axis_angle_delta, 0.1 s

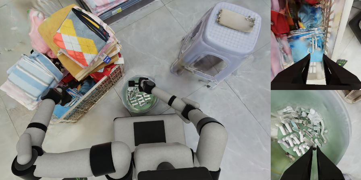R 415 19 87, 3 17 -98, 99 -10 2, 10. L 322 470 330, -2 -3 -100, -74 -67 3, 35. Camera 137 86 1249, 22 -2 -98, -8 -100 0

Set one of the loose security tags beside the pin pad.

right position: -0.1 -0.3 0.7; rotation: 0.34 0.05 -0.94 1.5; gripper: 0.5
left position: -1.0 -0.7 1.3; rotation: -0.52 0.85 0.03 1.0; gripper: 3.4
